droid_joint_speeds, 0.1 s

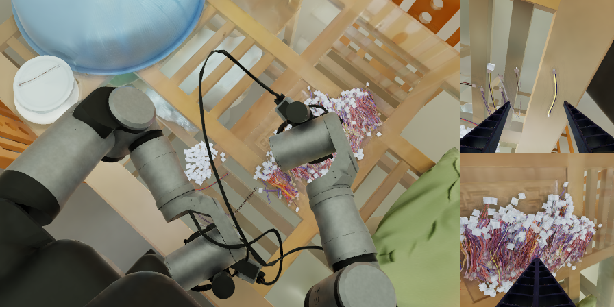R joints -82 -12 72 -48 -53 64 -112, 535 14 72, 40 6 -92, 92 -10 39, 2. L joints -63 28 -84 -121 53 91 56, 165 33 37, 0 0 -100, -96 -27 0, 80. Camera 200 -2 996, 17 15 -97, 67 -74 0

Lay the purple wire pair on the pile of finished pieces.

[0.07, 0.03, 0.09, 0.02, 0.10, -0.17, 0.03, 1.00, 0.07, -0.04, -0.14, 0.14, -0.14, -0.15, 0.03, 0.23]
